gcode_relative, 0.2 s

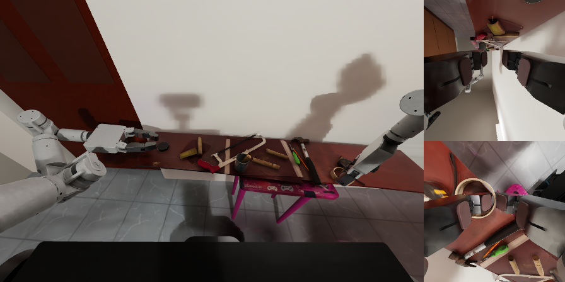R 406 -626 17, 0 0 -100, -61 80 0, 14. L 562 291 134, 8 -98 -20, 100 8 4, 47. Base. Camera 59 0 633, 71 0 -70, 0 -100 0

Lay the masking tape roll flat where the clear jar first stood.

T1 G91 G1 X-0.4 Y0.0 Z-2.5 A0.0 B0.0 C0.0 S13.0
T2 G91 G1 X0.0 Y0.0 Z0.0 A0.0 B0.0 C0.0 S45.0
